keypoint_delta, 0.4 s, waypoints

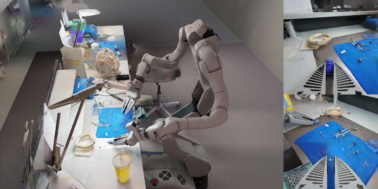R -116 1200 1538, -40 75 -52, -79 0 61, 20. L -165 1225 1273, -81 52 26, 31 0 95, 20. Camera 1246, 0 56 83, 100 0 0

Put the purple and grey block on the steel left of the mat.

R501499497502500497495500503 L500500499498500496501500507
